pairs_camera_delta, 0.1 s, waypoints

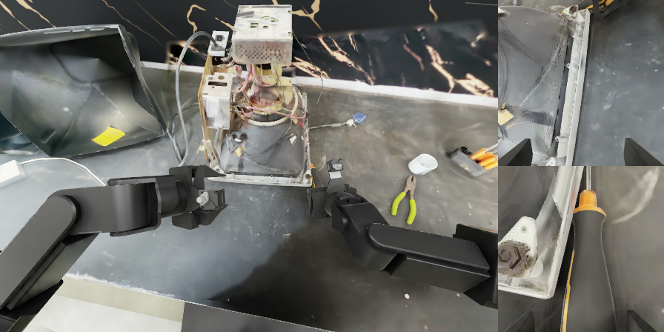R 193 71 554, -9 -19 98, 99 -11 7, 55. L -56 50 403, 67 -3 74, 7 100 -3, 55. Base. Camera 540, 0 -50 -87

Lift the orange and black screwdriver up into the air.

R: position x=+2 y=+4 z=+3 grip=+2 | L: position x=+0 y=+0 z=+0 grip=-1 | base forward=+0 left=+0 turn_left=+0.0
